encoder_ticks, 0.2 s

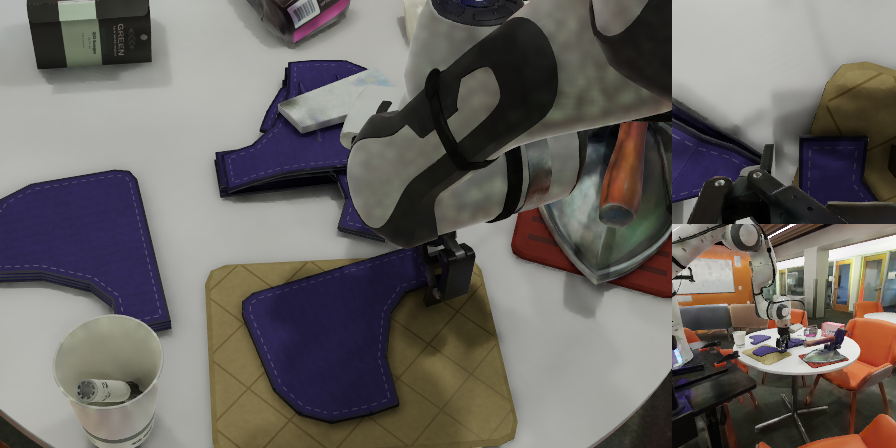R joints -14 53 14 -108 -27 157 -91, 589 16 10, -1 0 -100, -94 -34 1, 86. Camera -14 191 871, 60 -9 -79, -5 -100 8
1885,2646,2203,817,1736,3834,1007,86

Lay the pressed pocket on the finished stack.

1885,2636,2202,807,1736,3834,1014,87
